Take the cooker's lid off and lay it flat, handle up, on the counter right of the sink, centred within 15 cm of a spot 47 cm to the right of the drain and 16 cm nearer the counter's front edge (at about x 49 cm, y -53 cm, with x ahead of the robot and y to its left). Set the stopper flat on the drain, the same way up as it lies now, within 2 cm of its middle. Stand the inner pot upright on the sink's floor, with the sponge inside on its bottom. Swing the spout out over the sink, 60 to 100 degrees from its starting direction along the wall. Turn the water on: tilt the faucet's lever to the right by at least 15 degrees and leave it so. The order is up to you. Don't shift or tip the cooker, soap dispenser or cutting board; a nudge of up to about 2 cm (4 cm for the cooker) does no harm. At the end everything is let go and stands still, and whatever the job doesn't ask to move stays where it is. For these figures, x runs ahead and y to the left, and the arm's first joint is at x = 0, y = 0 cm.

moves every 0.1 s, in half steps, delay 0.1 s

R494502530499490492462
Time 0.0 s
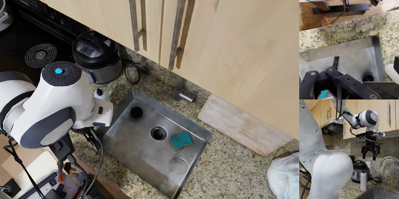C562 R448663300489599490432500573088e382582212

R490506557497478486462
R489506567495474482465
R490506580494470477474
R496502588494468475483
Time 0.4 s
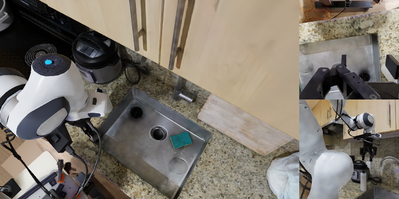C562 R445664307495599489425504566062e383582214

R497500596494466474492
R497498600494464474500
R497498604496462472500
R497498606496462472500
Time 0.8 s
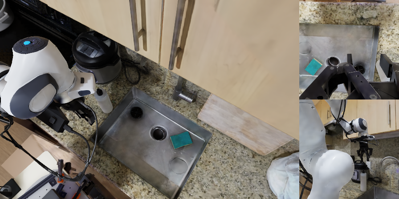C562 R442665319510599488416515552050e386580219

R497500606498462472500
R495500606500462472500
R494500608500460472500
R494498608502460470500
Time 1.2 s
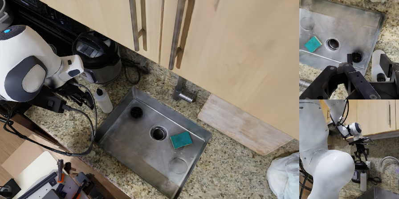C562 R440667334527596491410528534050e388579226

R492498610502458470500
R490498610504458470500
R490500610506456470500
R490500610506456470500
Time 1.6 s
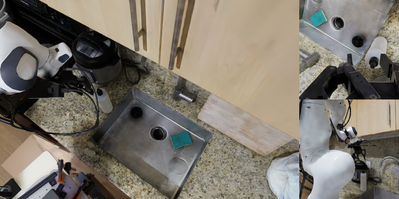C562 R438668348542591500410542514050e391578233

R488500607508456470500
R488498609508456470500
R486498609510456471500
R486498611510456471500
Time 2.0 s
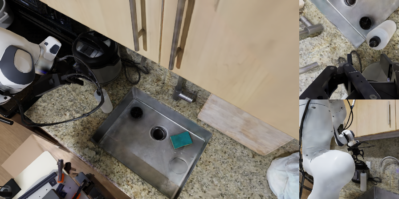C562 R436668363554583515417556494050e393578239

R484500611510456471500
R484500611512458473500
R484502613512458473500
R484502613512458475500
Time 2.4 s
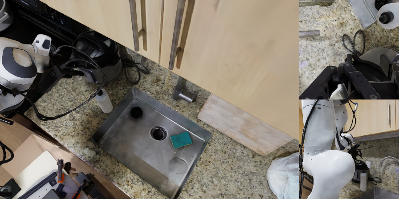C562 R433669377561572533430569479050e396579245

R484502613512458475500
R482502615514458477500
R480500615514458477500
R476502615514460477500
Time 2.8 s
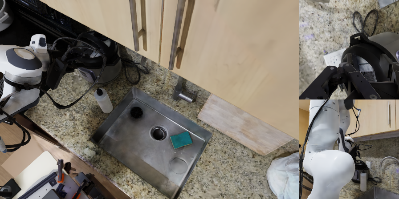C562 R430670391561561550447579469050e401581253

R474502612514462479500
R475502604513466483500
R478500589511472487500
R479498577511476489500
